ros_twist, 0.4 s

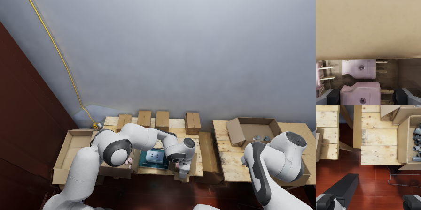R 259 -535 331, 0 2 -100, 3 -100 -2, 78. L 333 -200 34, -14 2 -99, -98 16 14, 58. Camera -41 -50 1140, 63 3 -77, 5 -100 0

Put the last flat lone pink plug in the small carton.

right_twist: {linear: {x: 0.000, y: 0.000, z: 0.000}, angular: {x: 0.00, y: 0.00, z: 0.00}}
right_gripper: {position: 0.078}
left_twist: {linear: {x: 0.000, y: 0.001, z: -0.001}, angular: {x: 0.00, y: -0.01, z: 0.00}}
left_gripper: {position: 0.073}
